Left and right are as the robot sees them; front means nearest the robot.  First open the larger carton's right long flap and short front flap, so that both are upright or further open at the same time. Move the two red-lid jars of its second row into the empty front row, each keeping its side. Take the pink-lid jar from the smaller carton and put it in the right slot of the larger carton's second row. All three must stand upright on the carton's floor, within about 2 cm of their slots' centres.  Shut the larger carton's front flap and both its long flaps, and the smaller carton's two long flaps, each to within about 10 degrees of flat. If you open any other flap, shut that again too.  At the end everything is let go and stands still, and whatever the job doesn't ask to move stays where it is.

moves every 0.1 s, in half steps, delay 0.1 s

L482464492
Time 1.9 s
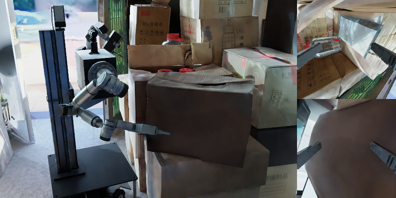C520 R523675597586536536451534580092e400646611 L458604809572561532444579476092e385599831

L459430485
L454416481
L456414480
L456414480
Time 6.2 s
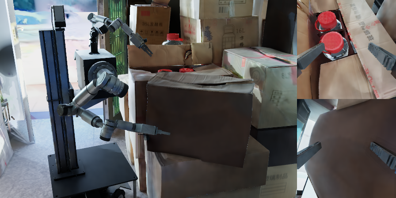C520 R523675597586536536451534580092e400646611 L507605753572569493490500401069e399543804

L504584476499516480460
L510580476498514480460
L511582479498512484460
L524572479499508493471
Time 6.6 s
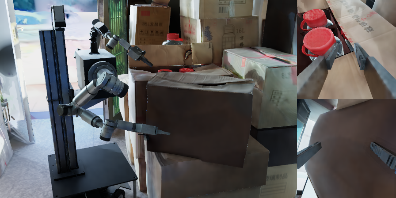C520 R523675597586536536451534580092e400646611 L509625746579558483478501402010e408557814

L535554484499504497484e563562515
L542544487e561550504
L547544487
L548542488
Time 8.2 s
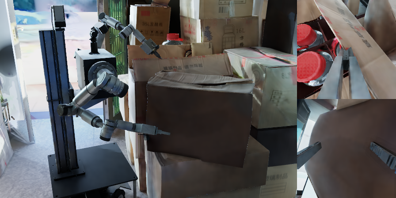C520 R523675597586536536451534580092e400646611 L529603728568572483474502403000e422538784

L516448414504502512500
L518460410503502508500
L517470407501502507500
L517482418
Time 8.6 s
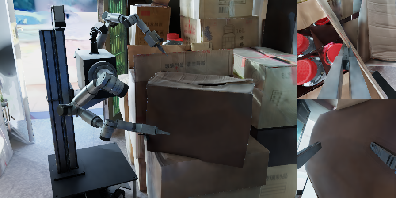C520 R523675597586536536451534580092e400646611 L533592709563576484473501404000e430537769

L514496424
L509498458
L502502490
hold
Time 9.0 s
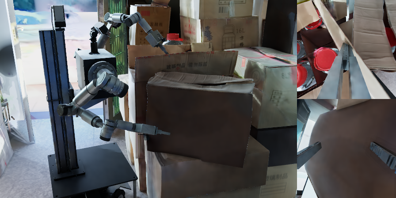C520 R523675597586536536451534580092e400646611 L535591698562576483472501404000e434537758

hold
L478512549506478507514
L457526599512456514510
L450532611515448517540
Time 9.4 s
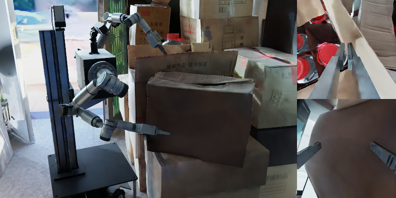C520 R523675597586536536451534580092e400646611 L529596712558581500494505400017e432535756

L447536608516446519540
L457536584515450517540
L462538560514454514540
L461542553514452514540
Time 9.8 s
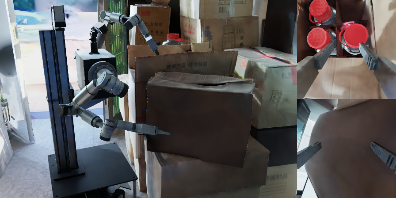C520 R523675597586536536451534580092e400646611 L519604730542586529531517406068e431535747

L461546553515450517531
L460548549514450519518
L460548549514450519505
L460550549515450517500
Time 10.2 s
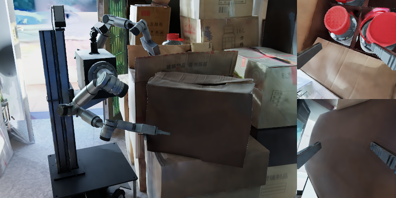C520 R523675597586536536451534580092e400646611 L511614741515586550561532427092e439542737

L461550547515452517500
L473552545510464513500
L484556543507474509500
L497558538502488505500
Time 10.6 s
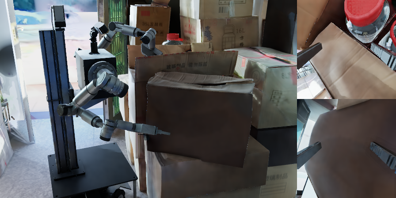C520 R523675597586536536451534580092e400646611 L506624750495582557573541446092e446549734

L506560533
L506552518
L502544505
L498522499502500501474
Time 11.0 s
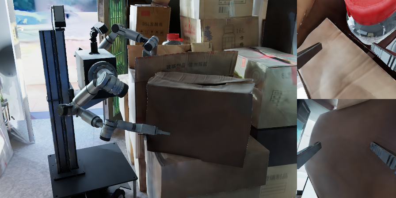C520 R523675597586536536451534580092e400646611 L507635754494582556574542447092e450552736

L494500498502500501474
L494494498500500500484
L495492496498500499495
L496496498
